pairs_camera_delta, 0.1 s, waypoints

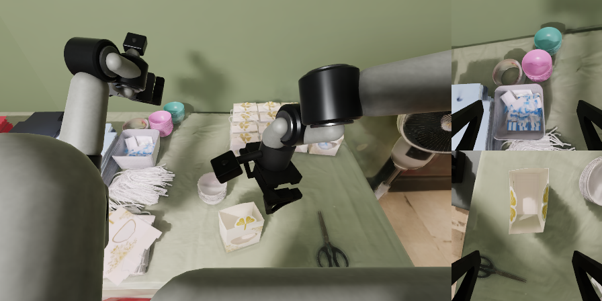R 72 82 455, -13 74 66, -32 -66 68, 89. L -226 -155 587, -13 -6 99, 98 16 14, 90. Base. Camera 566, 0 -71 -70

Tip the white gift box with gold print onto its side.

R: position x=+0 y=+0 z=+4 rotation rx=+1.1 ry=+2.2 rz=-0.7 | L: position x=+1 y=-1 z=+0 rotation rx=+0.1 ry=+0.1 rz=+0.0 | base forward=+0 left=+0 turn_left=-0.1
